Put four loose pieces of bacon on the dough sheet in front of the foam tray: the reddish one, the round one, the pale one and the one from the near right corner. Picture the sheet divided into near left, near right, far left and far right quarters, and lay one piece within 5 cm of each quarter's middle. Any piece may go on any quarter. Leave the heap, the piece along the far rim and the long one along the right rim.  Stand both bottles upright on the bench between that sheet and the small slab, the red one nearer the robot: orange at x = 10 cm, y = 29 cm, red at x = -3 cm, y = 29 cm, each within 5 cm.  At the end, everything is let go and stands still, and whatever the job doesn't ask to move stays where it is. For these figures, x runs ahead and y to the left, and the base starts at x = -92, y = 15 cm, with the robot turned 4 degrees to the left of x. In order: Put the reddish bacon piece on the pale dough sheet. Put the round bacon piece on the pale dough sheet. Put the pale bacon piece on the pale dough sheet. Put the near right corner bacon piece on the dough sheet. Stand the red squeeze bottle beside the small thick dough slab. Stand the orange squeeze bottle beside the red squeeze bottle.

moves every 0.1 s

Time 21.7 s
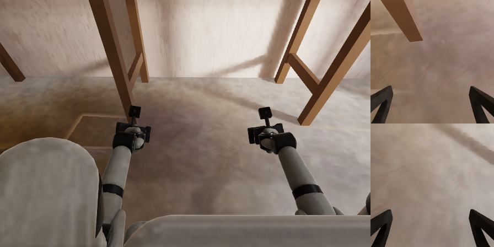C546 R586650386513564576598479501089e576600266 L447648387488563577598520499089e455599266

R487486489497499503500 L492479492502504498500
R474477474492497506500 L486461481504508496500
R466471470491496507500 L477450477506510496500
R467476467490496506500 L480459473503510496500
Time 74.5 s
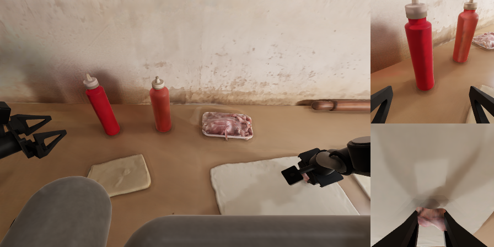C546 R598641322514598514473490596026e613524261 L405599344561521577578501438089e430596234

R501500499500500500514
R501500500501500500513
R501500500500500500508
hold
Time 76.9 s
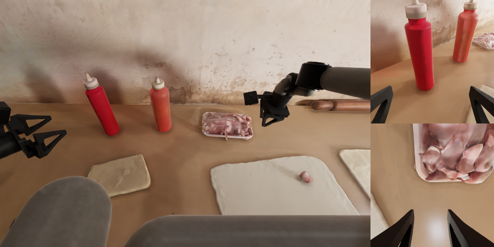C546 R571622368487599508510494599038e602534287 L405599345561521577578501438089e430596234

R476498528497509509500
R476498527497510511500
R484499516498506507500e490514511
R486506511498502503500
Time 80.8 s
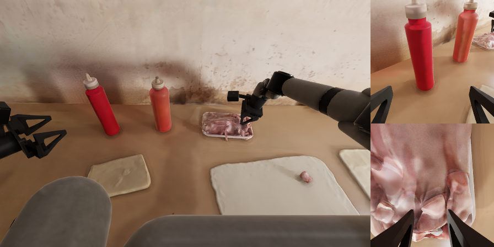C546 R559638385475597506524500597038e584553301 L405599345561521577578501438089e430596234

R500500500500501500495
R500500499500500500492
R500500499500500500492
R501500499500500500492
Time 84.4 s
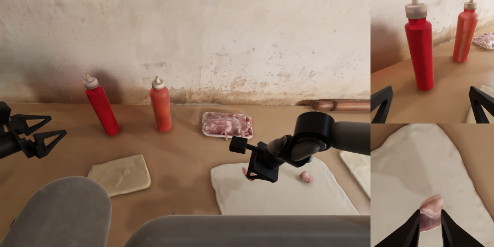C546 R548632320477597511541500591023e614541270 L405599344561521577578501438089e430596234

R499514497e497502504
R498510499e497500505
R499507501
R498504504
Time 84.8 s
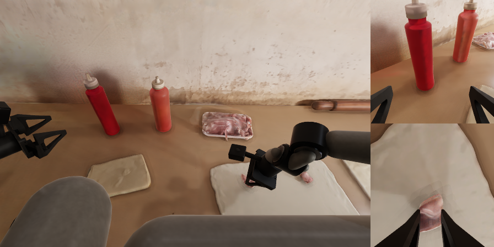C546 R548637318477597510541501591023e613542270 L405599344561521577578501438089e430596234

R498506501
R499506501
R499507500
R499505500
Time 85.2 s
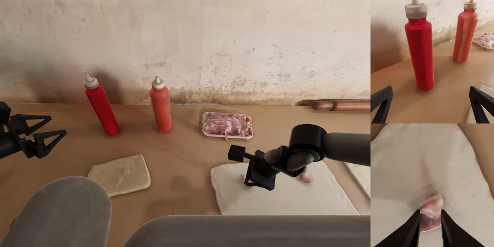C546 R548639318477597511541500591023e613543271 L405599344561521577578501438089e430596234

R499502500
hold
hold
hold
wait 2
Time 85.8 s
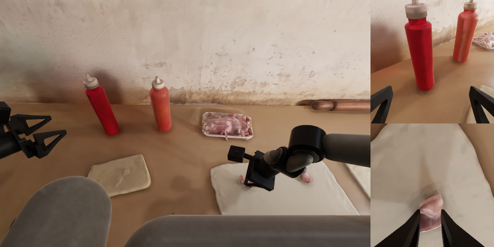C546 R548639318476597511541500591023e613544271 L405599344561521577578501438089e430596234

hold
hold
R500500500500500500515
R500499500500500500515
R500499500500500500510
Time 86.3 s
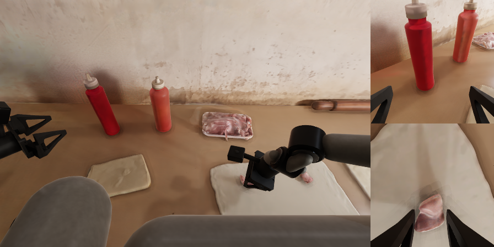C546 R548639318476597511541500591036e613544271 L405599344561521577578501438089e430596234

hold
hold
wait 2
R500479500
R500459500
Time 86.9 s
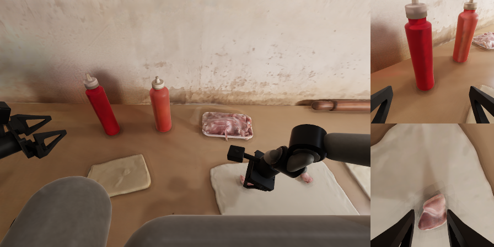C546 R547635317476596510541501591037e613542271 L405599344561521577578501438089e430596234

R504457519500498500500
R510466539500497499500
R513481545501497498500
R506490539501495499500
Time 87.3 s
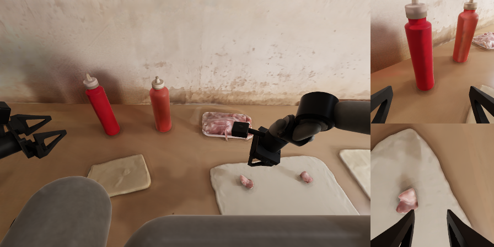C546 R550624330476597509536500593037e612535273 L405599344561521577578501438089e430596234

R503495537500494500500
R500496525500496500500
R501494527501497500500
R501494532500496501500
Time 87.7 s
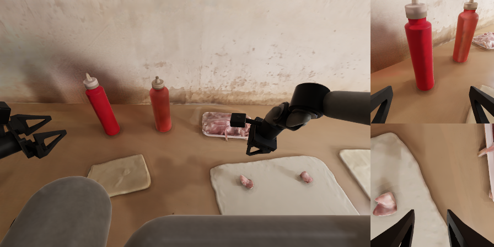C546 R552625341476597506531501595037e609537278 L405599344561521577578501438089e430596234

R505493540501496500500
R502493527501497500500
R499494526501496501500
R502495531500495501500
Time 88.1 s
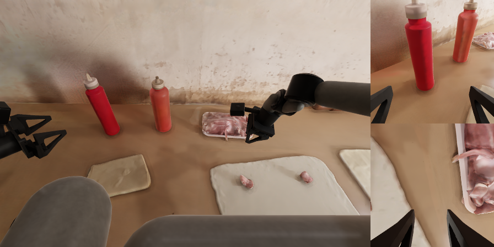C546 R553624353475597505525501597037e606538283 L405599344561521577578501438089e430596234

R505493540501496500500
R501493527500497500500
R498500521500497501500
R499504521500497501500
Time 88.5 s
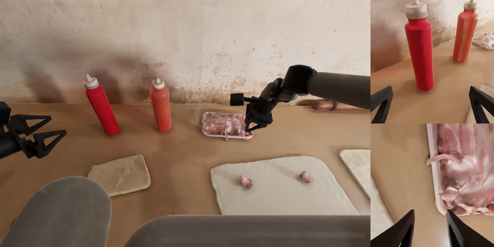C546 R555623363475597505521500598037e602540287 L405599344561521577578501438089e430596234

R502504522500498500500
R500505516
R498505512500498501500
R498502508
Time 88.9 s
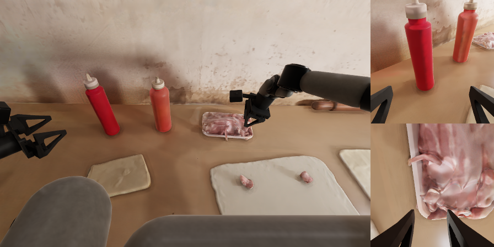C546 R556626371475597506518499598037e598543291 L405599345561521577578501438089e430596234

R499503503
R499504502
R500506501
R500505501
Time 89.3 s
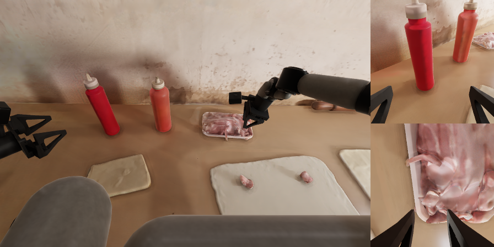C546 R556628371475597505518500598037e597544292 L405599345561521577578501438089e430596234

R500505501
R500504502
R500502502
R500499502
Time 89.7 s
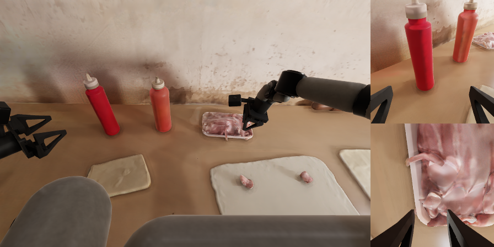C546 R556630371475597504518500598037e597545292 L405599345561521577578501438089e430596234

R500497503
R500497503
R500497503
R500497503
R500498501
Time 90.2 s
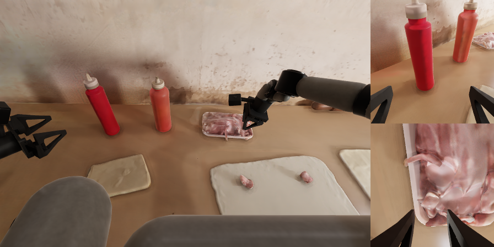C546 R556630371475597505518500598037e597546292 L405599345561521577578501438089e430596234

hold
hold
R500507500
R500514500
R500517498
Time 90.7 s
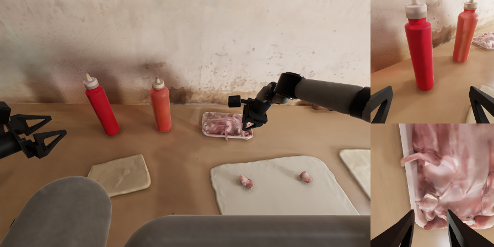C546 R556633372475597505518499598037e596547292 L405599345561521577578501438089e430596234

R499514498
R500510500
R500508501
R500507500
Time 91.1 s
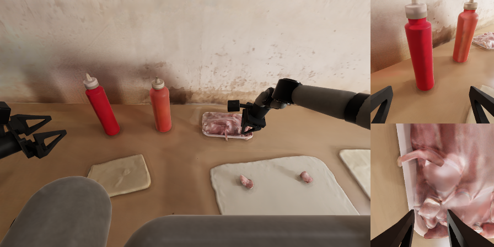C546 R556637371475597505518500598037e595550293 L405599345561521577578501438089e430596234

R499507500
R500507500
R500506500
R500503499
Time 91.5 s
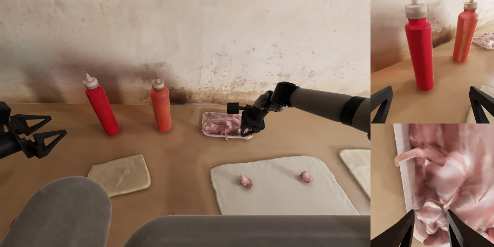C546 R556640371475597505518500598037e594551293 L405599345561521577578501438089e430596234

hold
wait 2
R500500500500499500495
R500500500499499500495
R500500500499500500492
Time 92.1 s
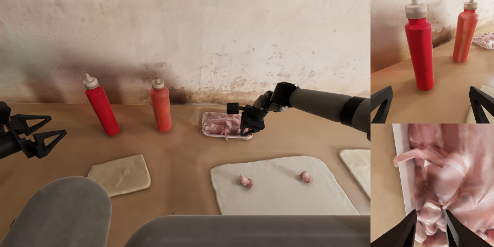C546 R556640372475597505518499598031e594551293 L405599345561521577578501438089e430596234

R500499500500500500492
R500499500500500500492
R501499499500500500492
R501499500500500500492
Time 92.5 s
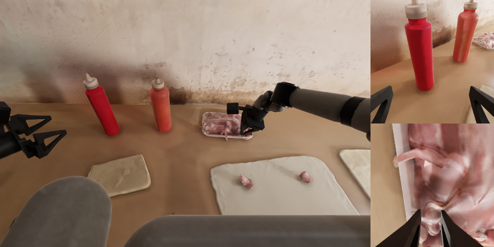C546 R556640372475597505518500598022e594551293 L405599345561521577578501438089e430596234

R500499500500500500492
R500499500500500500495
R501499500500500500495
R501481500500500500506
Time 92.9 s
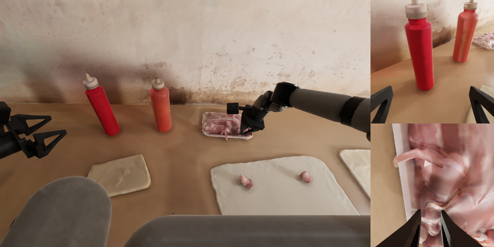C546 R556640371475597505517500598022e595550293 L405599345561521577578501438089e430596234

R500463500
R509460485
R519466471
R526486463
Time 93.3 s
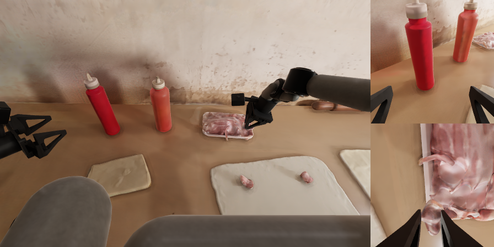C546 R557625365473596506515498599022e602541287 L405599344561521577578501438089e430596234

R527500464
R523503465
R512501478
R512501478
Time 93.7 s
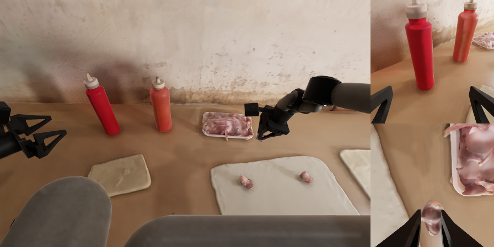C546 R565626353475597506517499598022e609535278 L405599345561521577578501438089e430596234

R513501472
R518503463
R515502478
R513501478
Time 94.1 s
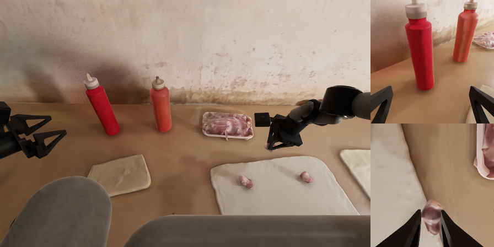C546 R570626343475597505517499598022e613531271 L405599345561521577578501438089e430596234

R512500472
R517502463
R514500479
R512499479500500500500
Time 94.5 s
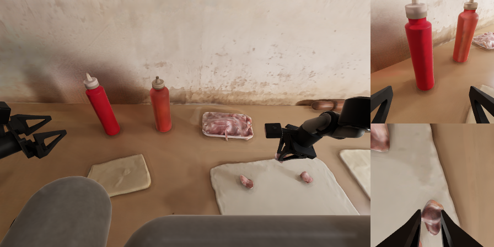C546 R575627333475597505517499599022e615526263 L405599345561521577578501438089e430596234

R511500472
R517502463
R515500479
R513499480
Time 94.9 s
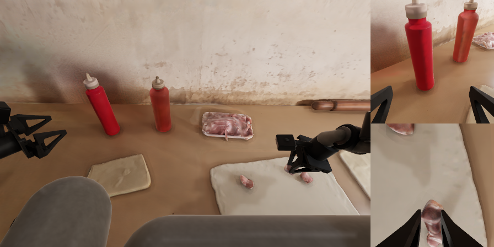C546 R580627322475597505517500599022e616521255 L405599345561521577578501438089e430596234

R512500473
R517501464
R514500479
R512500479
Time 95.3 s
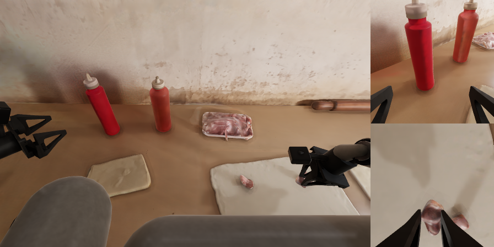C546 R584627312475597505517499599022e615517248 L405599345561521577578501438089e430596234

R512500472
R518502463
R513501478
R510500479
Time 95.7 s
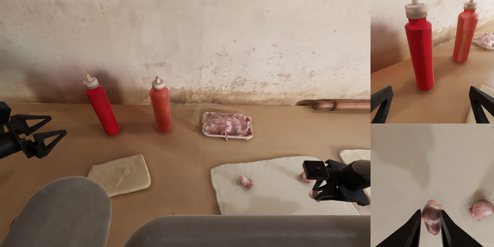C546 R590628302475597505517499599022e614512242 L405599345561521577578501438089e430596234

R511500472500499500500
R517501463
R513500478
R511503479
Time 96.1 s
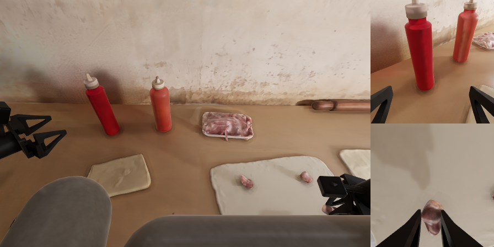C546 R594628292475597505516499599022e612509236 L405599345561521577578501438089e430596234

R512507473
R517509466
R514505477
R506510489
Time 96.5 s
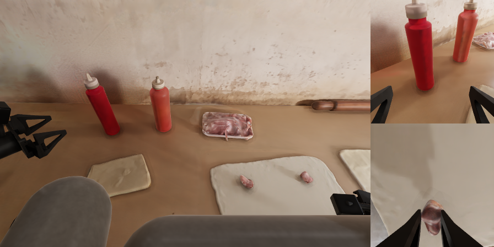C546 R598631283475597505517499599022e612508235 L405599344561521577578501438089e430596234

R502515494
R501518493
R498514495
R499511496
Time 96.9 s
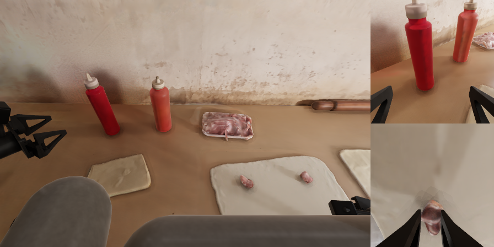C546 R599637282475597505517499599022e613511238 L405599344561521577578501438089e430596234

R499509496
R499509496
R499508496
R499508495
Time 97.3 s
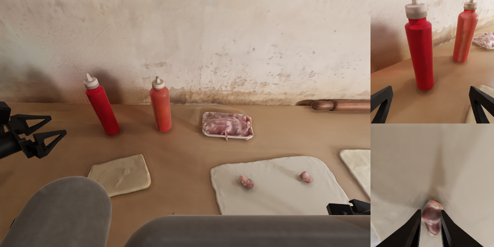C546 R600640281475597505517499599022e614513240 L405599344561521577578501438089e430596234

R499507496
R498505496
R498502497
R499501498
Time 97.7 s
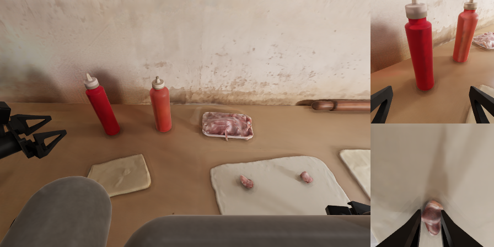C546 R600641281475597505517499599022e614514241 L405599344561521577578501438089e430596234

R499501498
R499501498
R499500498
hold
hold
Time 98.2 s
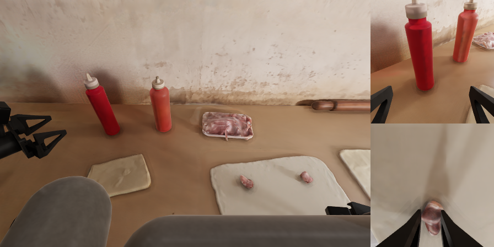C546 R599642280475597505517499599022e614514241 L405599344561521577578501438089e430596234

R500500499500499500516 L505502511
R500499500500499500516 L509505521
R500499500500500500511 L512506528
L508501528
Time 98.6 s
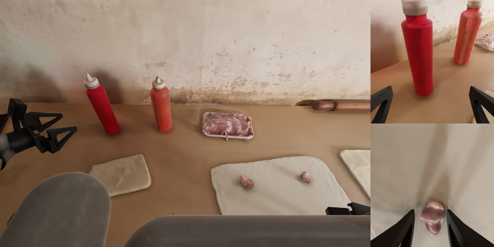C546 R599642280475597505516499599037e614514240 L409602352562521576578499437089e429596238

R499484501 L507501526501500501500
R499469501 L506502523
R501465501 L504501519
R514469504 L506501518
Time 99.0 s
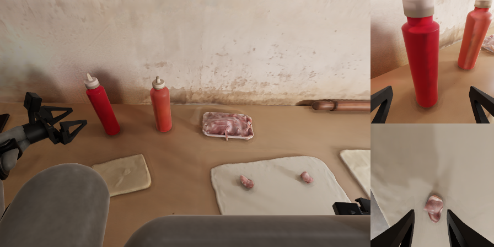C546 R599633279474596504516501599037e611508235 L413603360562521576577499437089e428595244

R522470506 L507502518
R526470510 L508502518
R532477511 L507501518
R534485510 L508501518
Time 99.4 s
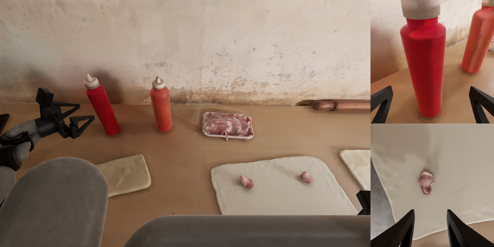C546 R607624282474596504515500599037e609504230 L416605366562522575577500436089e428594248

R536488511 L510502517
R521492508 L506500511
R519492509 L506500511
R524490510 L508502514
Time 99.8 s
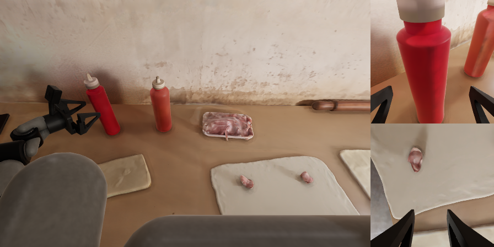C546 R620620286475597504515499599037e610504232 L420606371562522576577500437089e429594252

R534489513 L512503515
R521493507 L507500511
R513495506 L504499510
R514494507 L504500509
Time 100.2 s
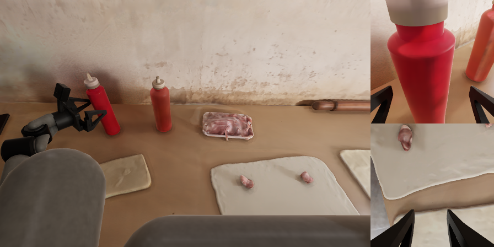C546 R629617289475597505516499599037e611505234 L423607375562521576577500437089e429594254

R517494507 L506501509
R512496504 L504500507
R508497504 L503500506
R507496505 L502500506
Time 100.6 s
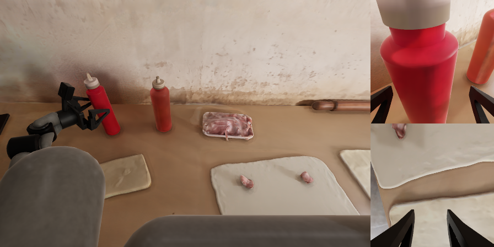C546 R634616290475597504516499599037e612506236 L424608377562521576577500437089e430594256

R507496505 L503500505
R506496504 L503499505
R506496504 L503499505
R506496504 L503500505
